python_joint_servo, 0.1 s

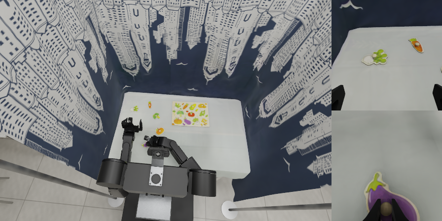R joints -12 5 41 -93 -19 38 55, 297 115 16, 12 72 -69, 98 -17 -1, 12. L joints -4 -4 2 106 4 -1 -32, 448 229 89, 94 0 -33, 0 -100 -1, 99. Camera -126 -38 1294, 49 3 -87, 8 -100 1
right.servo_j([-0.207, 0.087, 0.717, -1.622, -0.326, 0.662, 0.955])
right.gripper.move(0.012)
left.servo_j([-0.062, -0.074, 0.034, 1.851, 0.069, -0.011, -0.554])
left.gripper.move(0.099)

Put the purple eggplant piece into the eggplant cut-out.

right.servo_j([-0.192, 0.103, 0.677, -1.690, -0.354, 0.638, 0.952])
right.gripper.move(0.000)
